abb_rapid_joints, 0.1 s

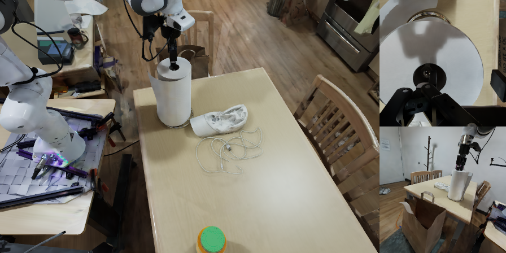R joints 4 -2 23 -117 2 113 20, 475 250 297, -2 -1 -100, -13 99 0, 69. Camera 551 -534 938, -1 57 -82, 100 0 -1
MoveAbsJ [4.0,-2.3,23.2,-116.6,1.8,113.5,19.9], vmax, fine, tool0;
g_MoveTo 69.0;

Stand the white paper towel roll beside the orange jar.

MoveAbsJ [4.1,-2.0,23.4,-118.8,1.5,117.2,20.7], vmax, fine, tool0;
g_MoveTo 69.5;
